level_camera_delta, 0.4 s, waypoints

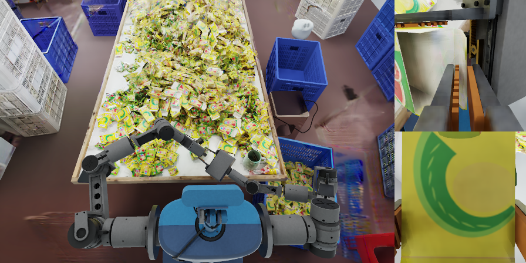R 35 1036 525, -77 7 64, -57 39 -72, 55. L 33 994 504, 64 77 -8, 51 -50 -69, 5. Camera 1238, 0 84 54, 100 0 0

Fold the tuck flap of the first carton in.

R498497498501499500497 L498507508471517464499
